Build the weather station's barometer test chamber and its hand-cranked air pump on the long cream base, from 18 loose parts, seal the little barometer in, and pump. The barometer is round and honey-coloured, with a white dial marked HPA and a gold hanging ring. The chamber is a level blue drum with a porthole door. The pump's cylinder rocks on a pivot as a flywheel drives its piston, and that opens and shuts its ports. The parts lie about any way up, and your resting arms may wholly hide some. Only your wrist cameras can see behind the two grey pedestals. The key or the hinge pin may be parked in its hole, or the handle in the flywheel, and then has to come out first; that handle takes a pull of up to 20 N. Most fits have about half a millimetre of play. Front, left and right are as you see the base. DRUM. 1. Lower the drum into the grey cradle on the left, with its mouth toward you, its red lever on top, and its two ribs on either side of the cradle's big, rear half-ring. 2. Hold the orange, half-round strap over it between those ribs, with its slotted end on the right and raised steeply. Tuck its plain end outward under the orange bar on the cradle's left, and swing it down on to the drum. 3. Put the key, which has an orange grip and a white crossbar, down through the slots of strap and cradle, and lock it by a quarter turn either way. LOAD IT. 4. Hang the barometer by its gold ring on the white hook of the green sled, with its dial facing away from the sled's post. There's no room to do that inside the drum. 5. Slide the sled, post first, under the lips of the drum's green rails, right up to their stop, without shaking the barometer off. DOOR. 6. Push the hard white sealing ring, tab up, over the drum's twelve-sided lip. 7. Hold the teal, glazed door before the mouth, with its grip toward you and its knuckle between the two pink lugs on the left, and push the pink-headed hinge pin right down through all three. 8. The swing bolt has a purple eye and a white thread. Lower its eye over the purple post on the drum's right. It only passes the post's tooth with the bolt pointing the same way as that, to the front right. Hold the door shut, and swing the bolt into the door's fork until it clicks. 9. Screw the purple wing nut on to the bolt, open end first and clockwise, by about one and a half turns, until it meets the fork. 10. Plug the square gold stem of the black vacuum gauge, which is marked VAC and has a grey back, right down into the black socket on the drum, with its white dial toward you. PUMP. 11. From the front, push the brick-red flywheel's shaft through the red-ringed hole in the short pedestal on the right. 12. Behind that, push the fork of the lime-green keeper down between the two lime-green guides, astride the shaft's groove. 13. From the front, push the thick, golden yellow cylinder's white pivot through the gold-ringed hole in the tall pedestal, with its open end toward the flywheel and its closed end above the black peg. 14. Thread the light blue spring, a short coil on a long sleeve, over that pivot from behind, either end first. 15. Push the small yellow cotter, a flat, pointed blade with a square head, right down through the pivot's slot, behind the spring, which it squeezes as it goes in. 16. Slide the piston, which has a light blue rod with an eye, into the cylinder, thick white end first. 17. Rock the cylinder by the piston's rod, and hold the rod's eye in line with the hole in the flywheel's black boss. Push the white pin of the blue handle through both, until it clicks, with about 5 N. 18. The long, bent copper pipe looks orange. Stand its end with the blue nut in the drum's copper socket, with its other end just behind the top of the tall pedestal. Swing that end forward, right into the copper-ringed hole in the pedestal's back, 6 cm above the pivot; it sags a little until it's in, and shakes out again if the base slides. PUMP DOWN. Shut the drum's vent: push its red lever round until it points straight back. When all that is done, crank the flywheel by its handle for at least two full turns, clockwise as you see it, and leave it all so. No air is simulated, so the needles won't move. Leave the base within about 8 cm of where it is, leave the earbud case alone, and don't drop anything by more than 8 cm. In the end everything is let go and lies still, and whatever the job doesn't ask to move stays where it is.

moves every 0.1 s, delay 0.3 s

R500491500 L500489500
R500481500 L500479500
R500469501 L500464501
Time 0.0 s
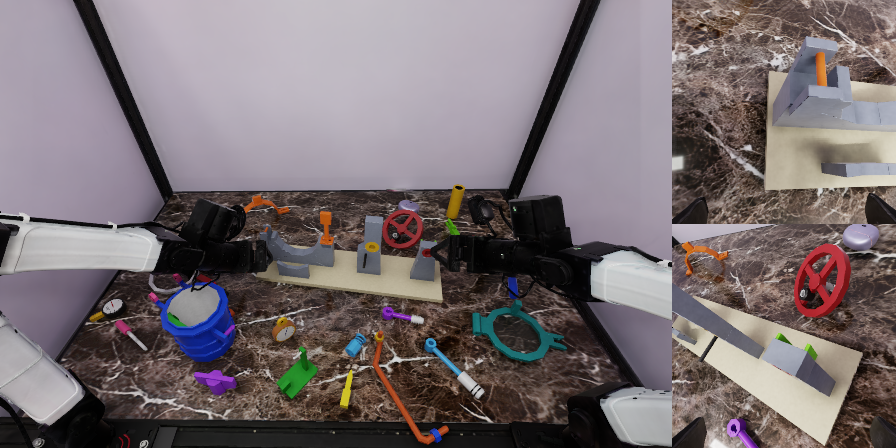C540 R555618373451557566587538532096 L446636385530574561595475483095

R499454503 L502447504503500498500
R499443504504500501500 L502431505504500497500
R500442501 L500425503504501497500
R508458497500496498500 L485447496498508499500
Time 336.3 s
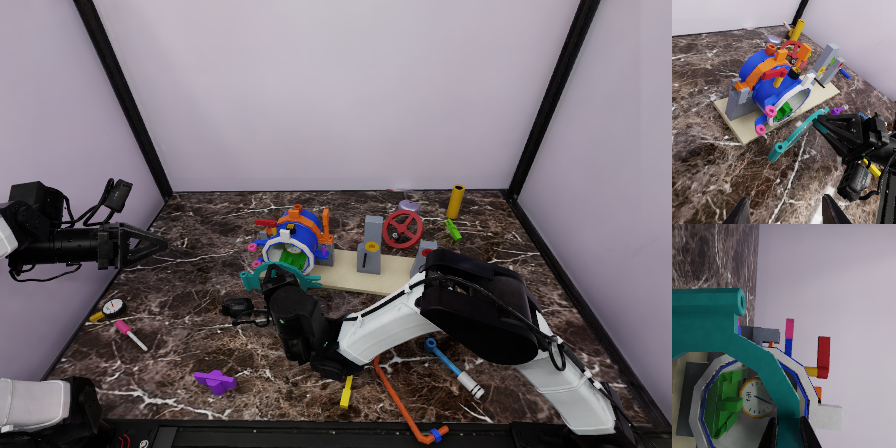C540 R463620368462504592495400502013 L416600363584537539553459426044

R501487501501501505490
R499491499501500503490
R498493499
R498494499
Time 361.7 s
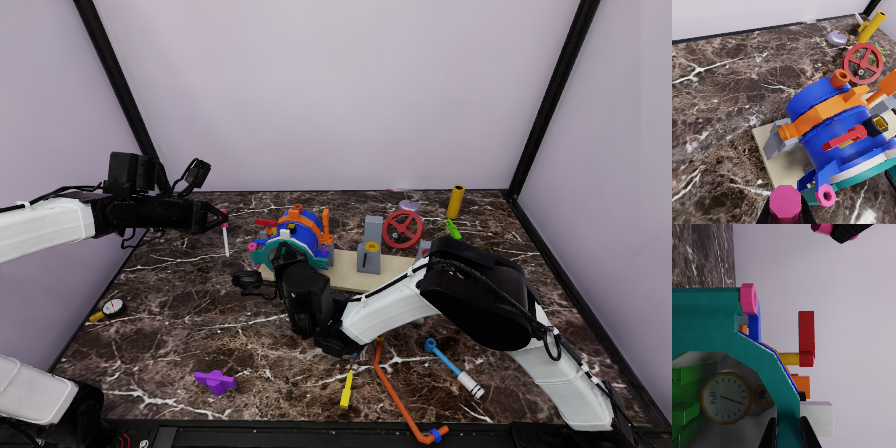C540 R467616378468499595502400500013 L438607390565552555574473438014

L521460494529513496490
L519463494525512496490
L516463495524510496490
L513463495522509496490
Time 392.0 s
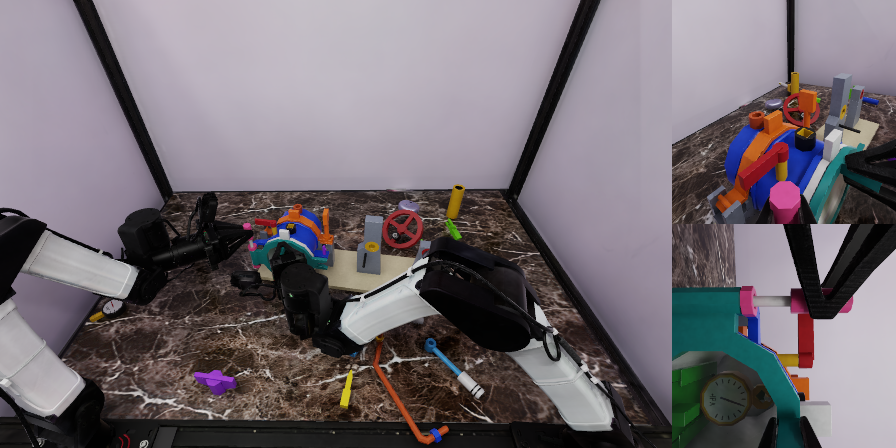C540 R467616378468499595501400500013 L451611384588506547547501412014

L499497500
L500499500
L499501500
L499503500
L499503501
L499503500
L499502500
L499502500
L499502500
L499502500
hold
hold
L499498500
L499498500
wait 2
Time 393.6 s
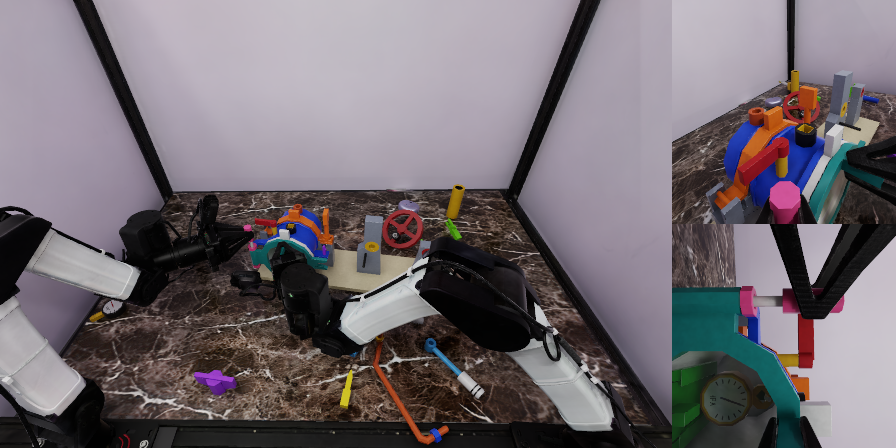C540 R467616378468499595501400500013 L451612384588506547547501412014

L501499500
L502499499
L502501499
L501502499
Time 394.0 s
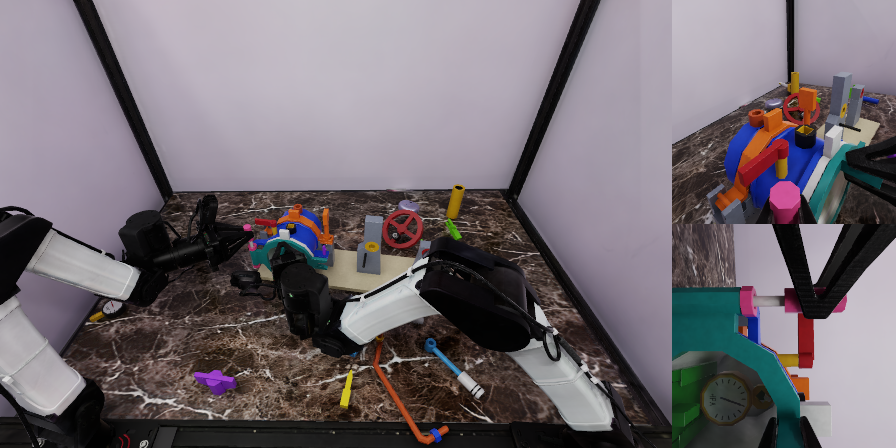C540 R467616378468499595501400500013 L451612384588505546546502411014

L501504499
L501506500
L502506500
L501505500
L501505500
L501505500
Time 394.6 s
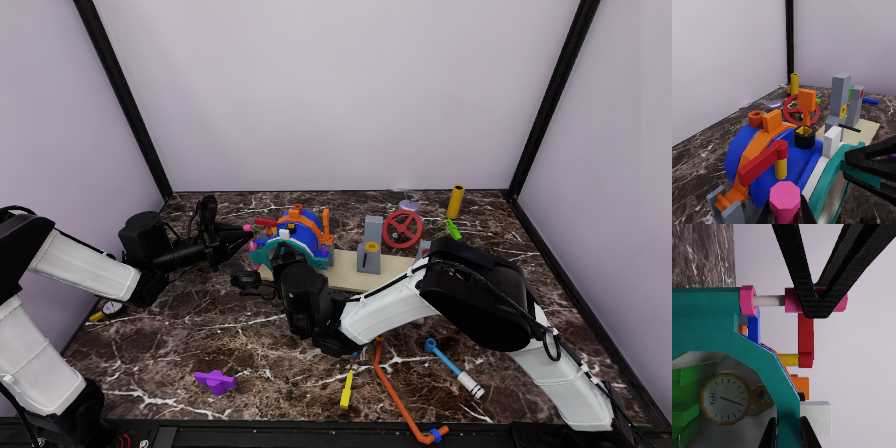C540 R467616378468499595501400499013 L451612384589504546546503411014

L501505500
L501505500
L501505500
L501505500
L501505499
L501505499
L501505500
L500505500
L500504500
L499505501
L499506501
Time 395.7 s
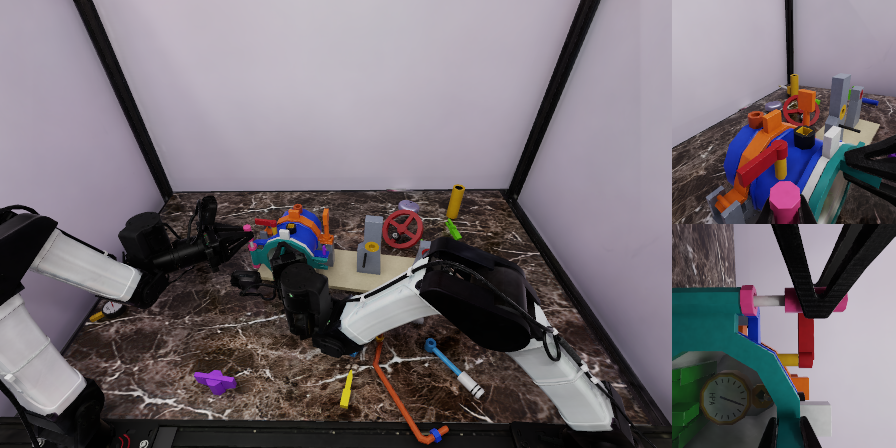C540 R467616378468499595501400500013 L451612384589504546546503411014

L498507501
L498508501
L499504500
L499497499
L499495499
L500495499
L499494499
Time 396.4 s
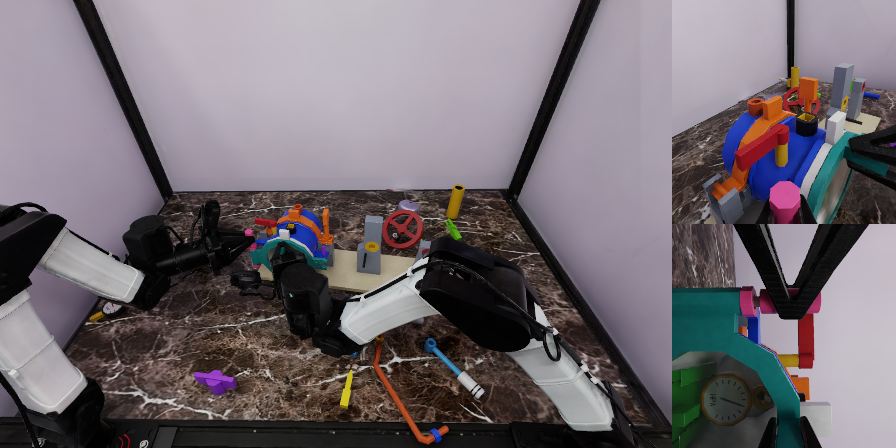C540 R467616378468499595502400500013 L451616384588507546546501411014

L499494499
L499494499
L499494500
L499494500
L499494500
L499494500
L499495500
L499495500
L501495499
L502496499
L502498499
L501499499
hold
hold
L501499499
L501499499
hold
L501499499
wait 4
L502499499
hold
L502499499
L502499499
L503500499
L501501500
L499503501
L499503501
L499503501
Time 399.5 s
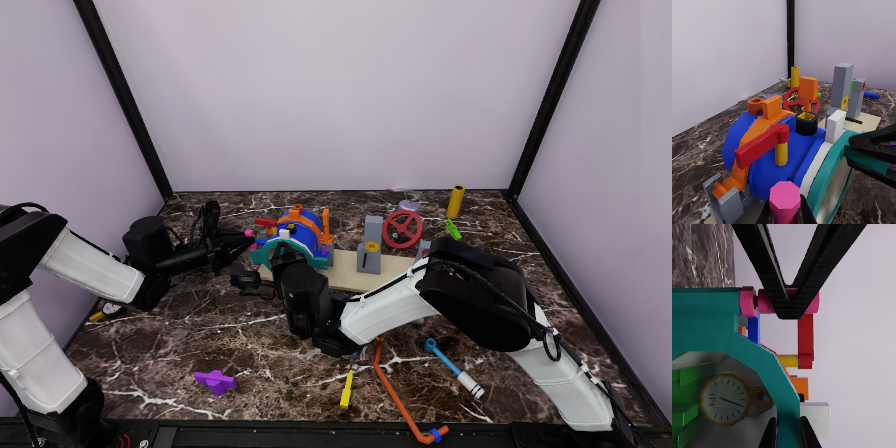C540 R467615378468499595502400499013 L450616384588506547547501412014

L499503501
L500503501
L500503501
L500502501
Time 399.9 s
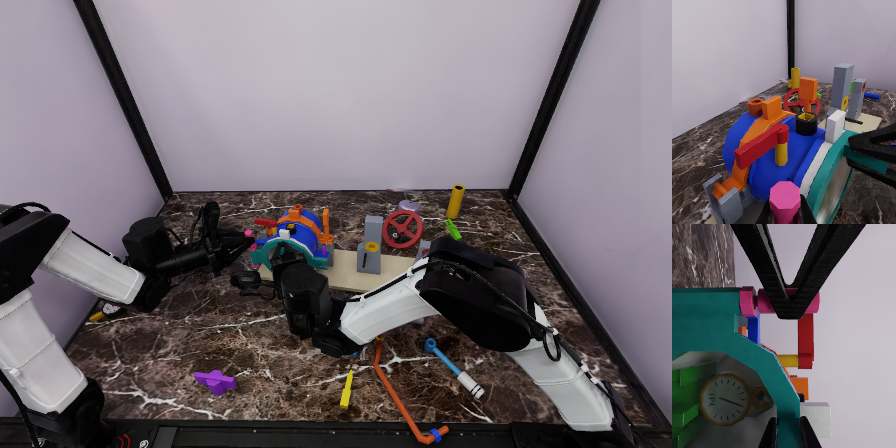C540 R467615378468499595501400499013 L450616384588506547547502412014

L500502501
hold
L500502501
hold
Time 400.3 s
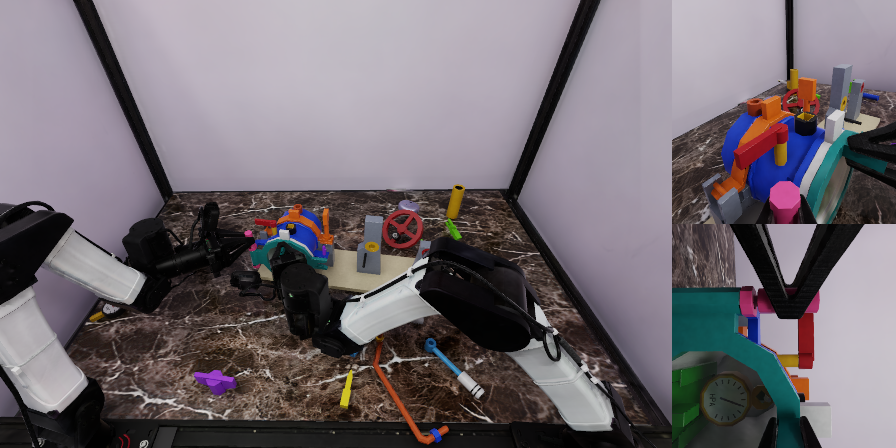C540 R467616378468499595501400500013 L450616384589505546546502411014

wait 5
L501502500
L502502499
L502503499
L502505499
L502503499
L502503498
L502502498
L502502498
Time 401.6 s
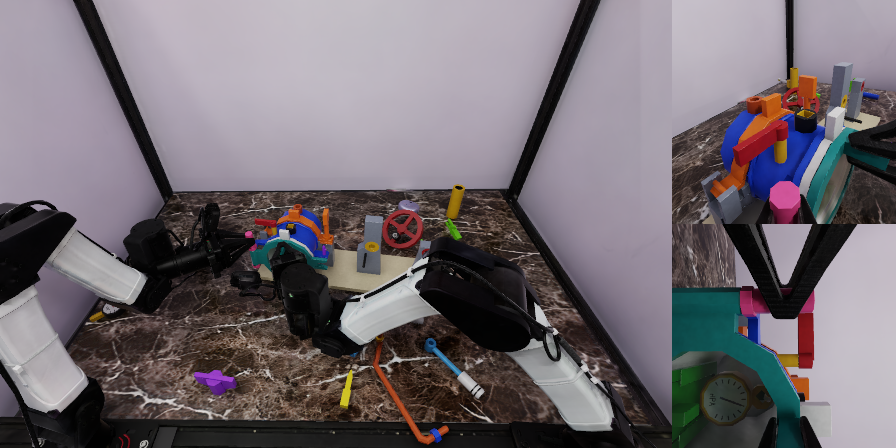C540 R467616378468499595501400500013 L450617384589505546546502411014

L502502498
L502502498
L502502498
L501502499
L500502499
L499502500
L500502500
L500502500
L500502500
L500502500
